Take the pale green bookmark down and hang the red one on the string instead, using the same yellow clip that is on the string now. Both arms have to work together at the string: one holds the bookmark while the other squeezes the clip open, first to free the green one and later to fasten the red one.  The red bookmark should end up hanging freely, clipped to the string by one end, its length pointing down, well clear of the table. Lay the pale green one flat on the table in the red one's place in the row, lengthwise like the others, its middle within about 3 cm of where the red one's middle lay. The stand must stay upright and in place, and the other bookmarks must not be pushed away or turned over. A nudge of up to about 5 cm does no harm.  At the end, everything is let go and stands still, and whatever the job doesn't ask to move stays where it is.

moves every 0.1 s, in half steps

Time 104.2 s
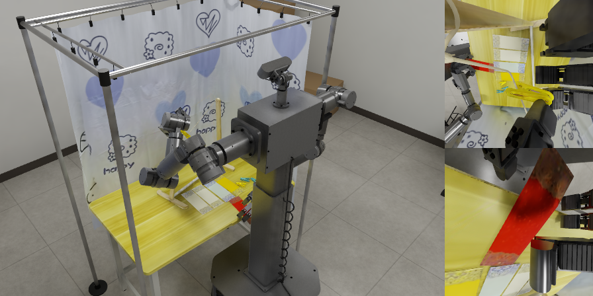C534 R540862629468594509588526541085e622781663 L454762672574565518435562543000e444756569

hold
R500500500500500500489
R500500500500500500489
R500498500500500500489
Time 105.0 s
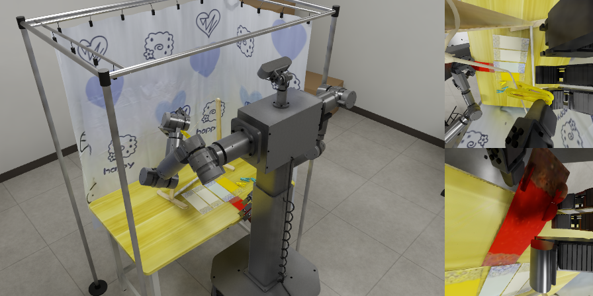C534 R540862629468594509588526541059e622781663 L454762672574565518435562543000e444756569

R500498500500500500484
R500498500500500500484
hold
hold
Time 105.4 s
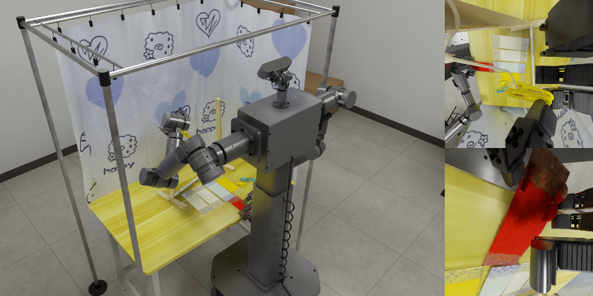C534 R540861629468594509588526541059e624781662 L454762672574565518435562544000e444756569

hold
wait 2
R500468500500500500507
R499436502
R500428503
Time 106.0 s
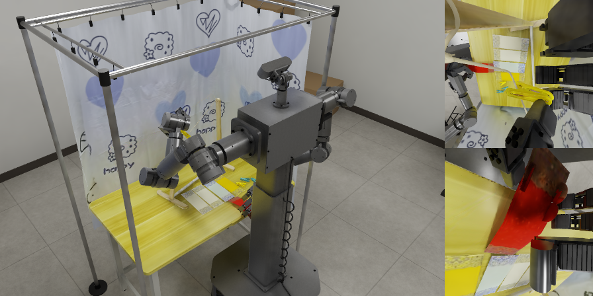C534 R539855629469595508588525540058e630782658 L454762672574565518435562544000e444756569

R502426501
R500458500
R500490500
hold
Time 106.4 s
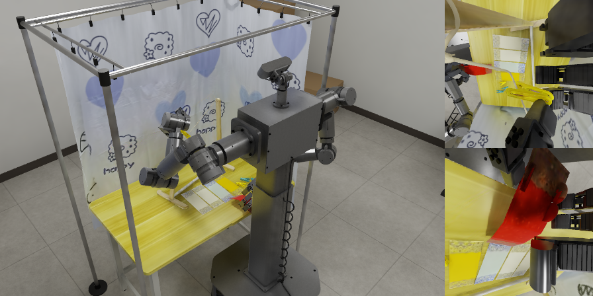C534 R539845629468594509588526541058e636783655 L454762672574565518435562544000e444756569

hold
hold
hold
hold
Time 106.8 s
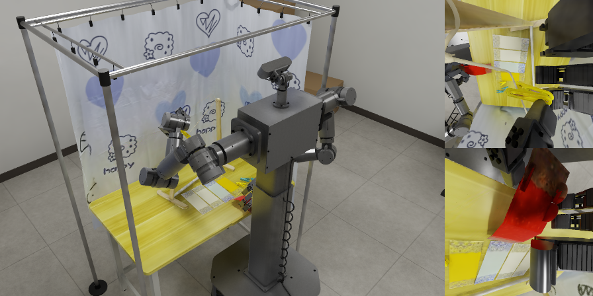C534 R539845629468594509588526541058e636783655 L454762672574565518435562544000e444756569

hold
hold
hold
R491500508505502507500
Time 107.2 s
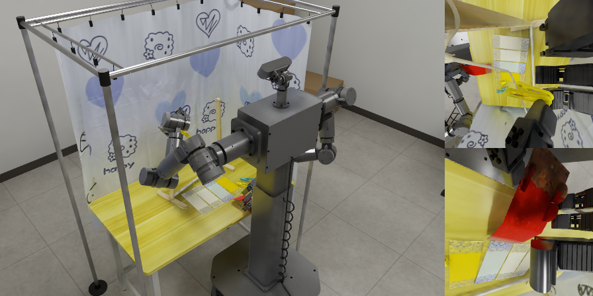C534 R539845629468594509588526541058e636783655 L454762672574565518435562544000e444756569

R480500514510504513500
R479500516511506515500
R483498511509506511500
R481498513509504511500
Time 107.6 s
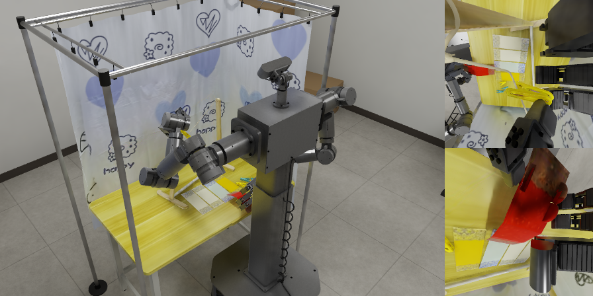C534 R535845633459589518586531540058e636782654 L454762672574565518435562544000e444756569

R480500514511504515500
R479500516511506515500
R483500511507506511500
R481496513509504511500
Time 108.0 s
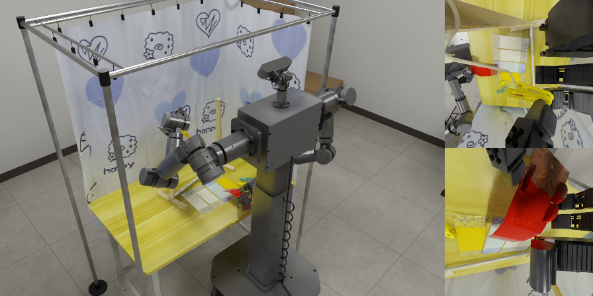C534 R531845636452584526584536540058e634782653 L454762672574565518435562544000e444756569

R480494514512504513500
R479494516514506514500
R485496511509504511500
R484494510509504511500
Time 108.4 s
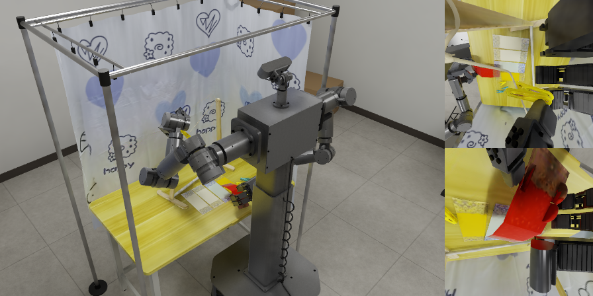C534 R527844639444575536582541541058e633782652 L454762672574565518435562544000e444756569

R480492512511506512500
R478490513512506513500
R485494511509504511500
R485492508511504509500
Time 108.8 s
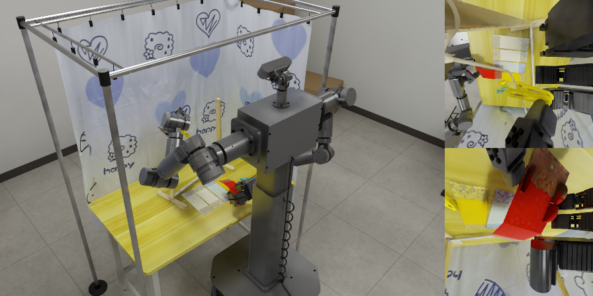C534 R523842642440566545579545541058e631782651 L454762672574565518435562544000e444756569

R481488510515506513500
R478488510517506514500
R486494507509504508500
R482486506512506510500
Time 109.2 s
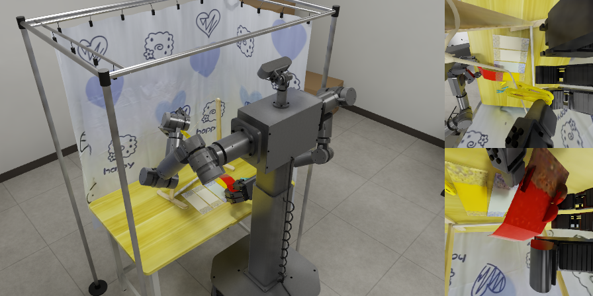C534 R519839644436555554577547543058e630781649 L454762672574565518435562544000e444756569

R472478508523508517500
R469476505527508518500
R472476502528510516500
R474476497530510514500
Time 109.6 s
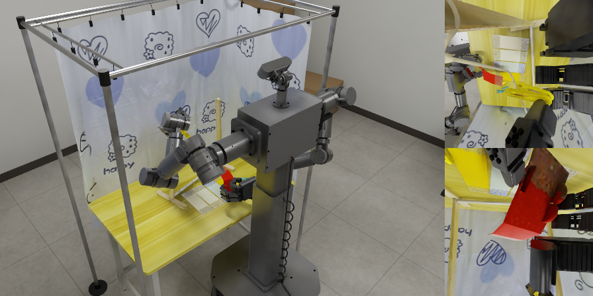C534 R513834645434533568574547548058e627780644 L454762672574565518435562544000e444756569

R476474491529510512500
R479472485530510507500
R480470480532510506500
R468454486530504505500
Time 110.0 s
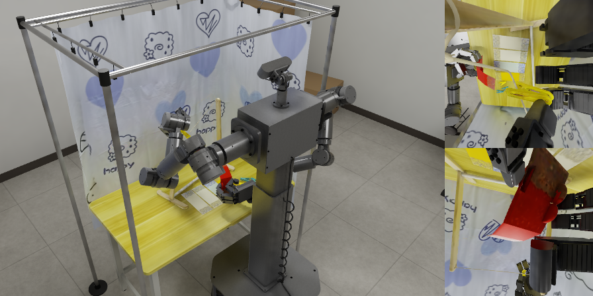C534 R508828642437513577574539554058e626778636 L454762672574565518435562544000e444756569

R455440491529500503500
R440430507520488504500e484510528
R429430516509474502500e465520570
R429430529511468499500
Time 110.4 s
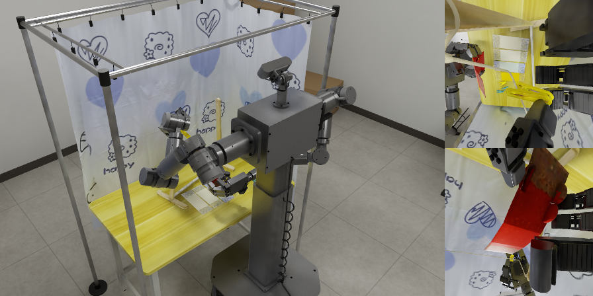C534 R496815643431504572569535564058e623779640 L454762672574565518435562544000e444756569

R433432530512468495500
R439434535515468492500
R444438539516470490500
R467464524512482495500e457488566
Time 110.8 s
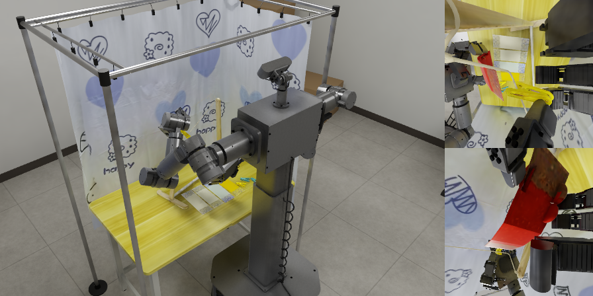C534 R483801650415503553552523582058e607777658 L454762672574565518435562544000e444756569

R491488508e490498528
hold
hold
hold
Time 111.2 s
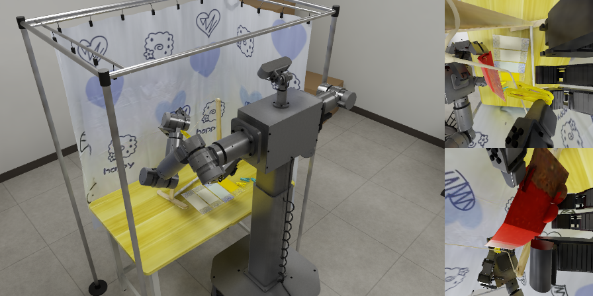C534 R482800650415502552551522583058e606777662 L454762672574565518435562544000e444756569

hold
hold
R492492504
R485486508501498498500
R484482510
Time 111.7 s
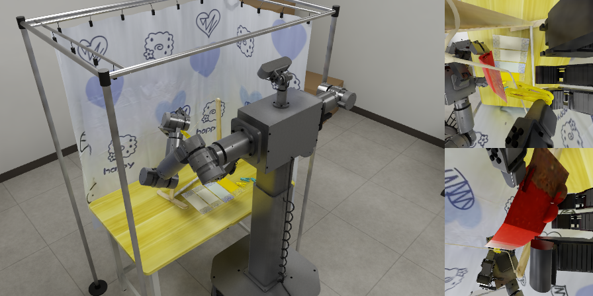C534 R481799651414503551551521584057e605776663 L454762672574565518435562544000e444756569

R482482509501496498500
R489490504
R497496500
hold
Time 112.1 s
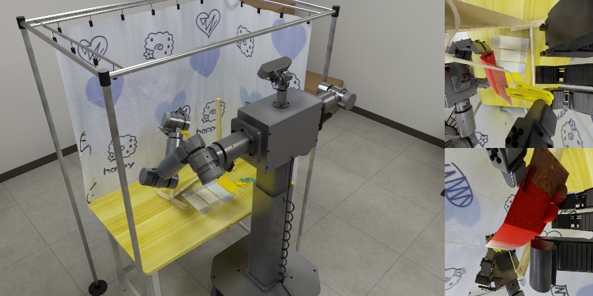C534 R479797652413503550550520584057e602774665 L454762672574565518435562544000e444756569

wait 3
R496500502
R495500503 L500502500
R495498503 L501502498
R496498502
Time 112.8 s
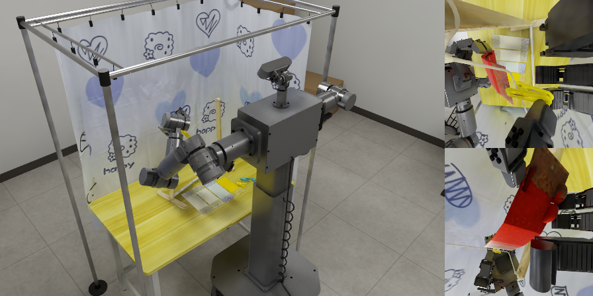C534 R478797653413504550549520585057e601774665 L455762672574565518435562544000e444757569

R496498502
R496498502 L502502501
R496498502e500500516
R496498502e500500518 L501500498
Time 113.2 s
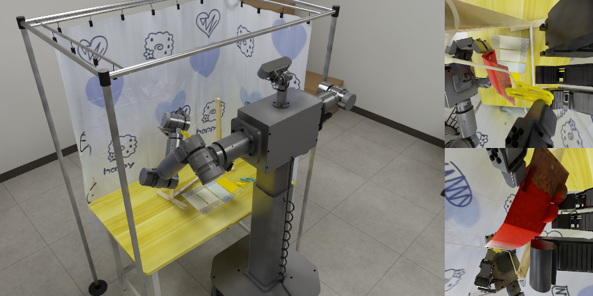C534 R477796653413503550549521584057e600774666 L454762672574565518435562544000e444757569

R496498502 L501500498
hold
R497498500 L501502498
R496498502
